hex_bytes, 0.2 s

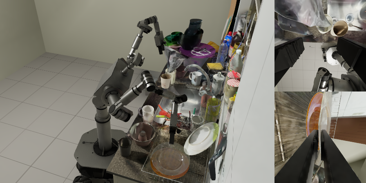R 217 1140 1099, -15 46 -87, -9 -89 -46, 5. L 221 944 2023, 24 97 -8, -28 -1 -96, 72. Base. Head -2 42. Camera 1236, 0 56 83, 100 0 0

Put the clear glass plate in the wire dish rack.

7FB79E8318017FA7F7FFF800800800800800800016800800800800800
